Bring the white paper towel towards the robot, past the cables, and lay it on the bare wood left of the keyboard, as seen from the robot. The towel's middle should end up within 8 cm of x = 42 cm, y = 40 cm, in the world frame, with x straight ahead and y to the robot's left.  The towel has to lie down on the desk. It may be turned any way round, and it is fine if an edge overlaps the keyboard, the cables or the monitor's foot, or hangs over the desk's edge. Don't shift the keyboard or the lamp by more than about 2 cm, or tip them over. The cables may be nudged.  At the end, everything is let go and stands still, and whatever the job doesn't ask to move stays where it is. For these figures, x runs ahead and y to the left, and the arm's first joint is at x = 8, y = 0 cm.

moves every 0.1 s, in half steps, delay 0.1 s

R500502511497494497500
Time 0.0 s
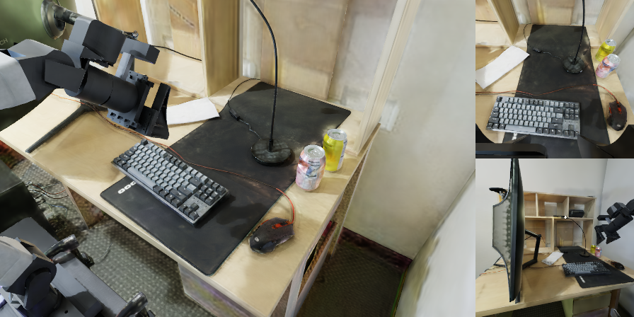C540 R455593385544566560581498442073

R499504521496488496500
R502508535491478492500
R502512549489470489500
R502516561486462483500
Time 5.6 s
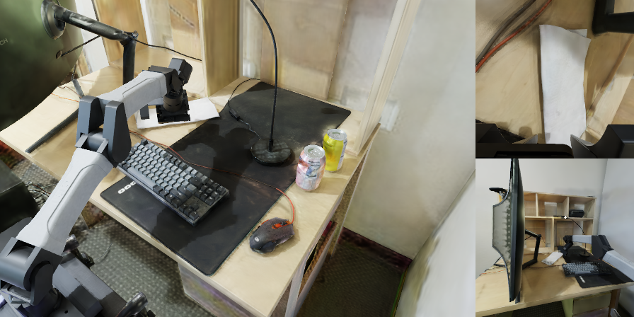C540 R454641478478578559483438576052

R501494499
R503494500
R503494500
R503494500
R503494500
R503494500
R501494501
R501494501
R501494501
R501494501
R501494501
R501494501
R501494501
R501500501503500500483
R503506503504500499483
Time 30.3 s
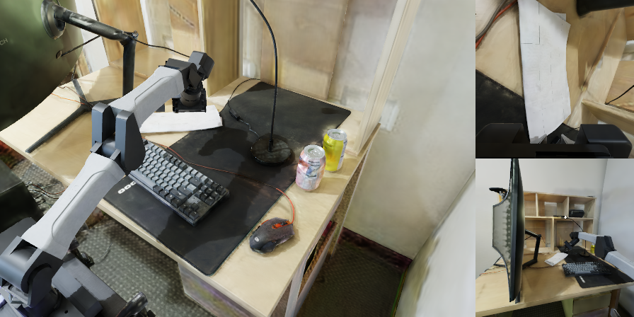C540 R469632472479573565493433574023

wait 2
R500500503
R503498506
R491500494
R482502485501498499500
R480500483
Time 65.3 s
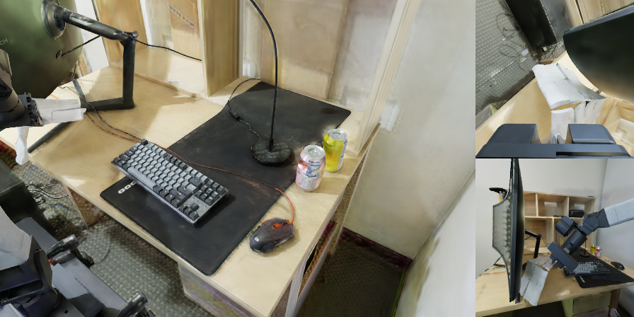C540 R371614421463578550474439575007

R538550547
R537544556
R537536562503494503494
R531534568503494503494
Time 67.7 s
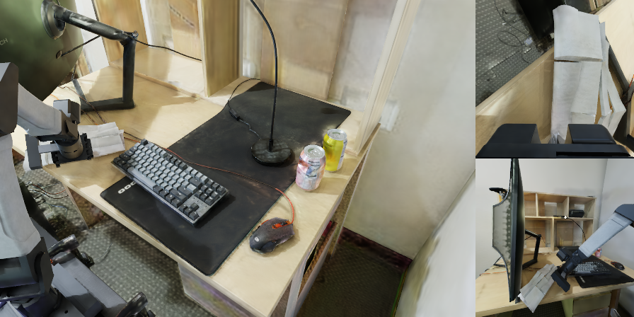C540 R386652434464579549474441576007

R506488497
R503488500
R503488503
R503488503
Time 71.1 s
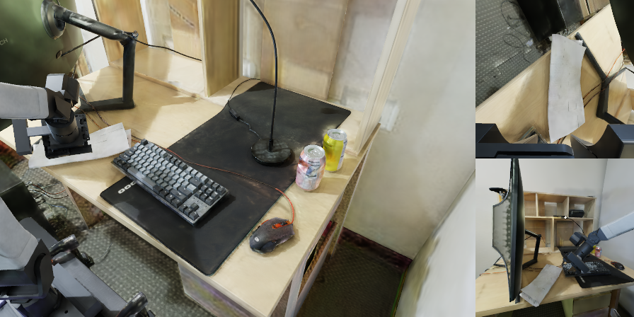C540 R396628421463578550474439575052

hold
hold
R500504500
R500504500
R500504500
R500504500
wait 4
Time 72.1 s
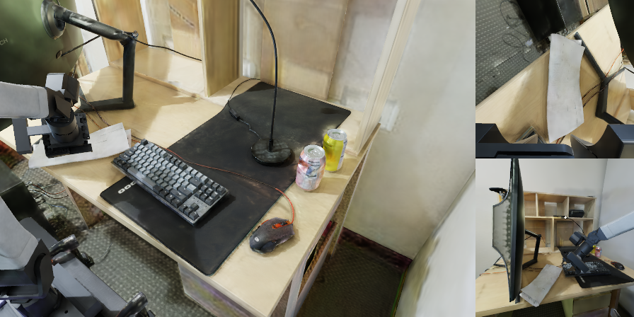C540 R396628421463578550474439575052

hold
hold
hold
hold
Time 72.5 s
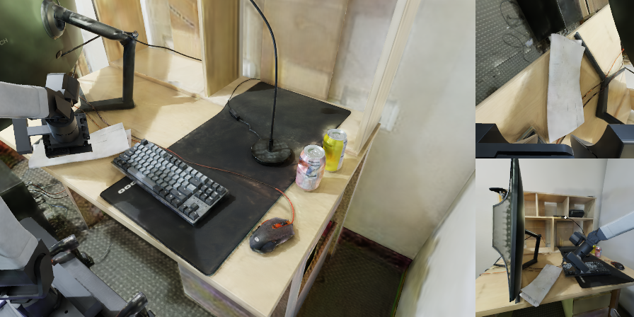C540 R396628421463578550474439575052

hold
hold
hold
hold
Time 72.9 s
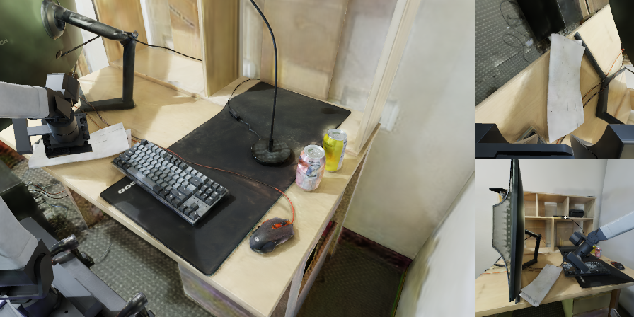C540 R396628421463578550474439575052

hold
hold
hold
hold
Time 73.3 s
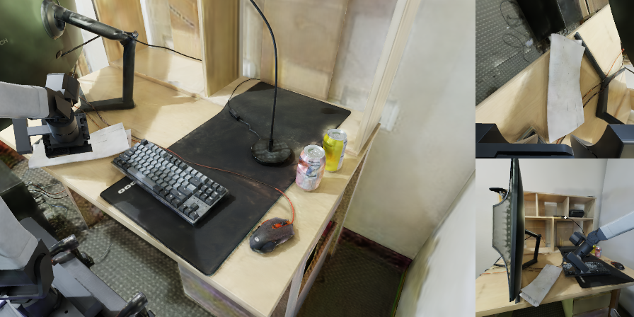C540 R396628421463578550474439575052

done
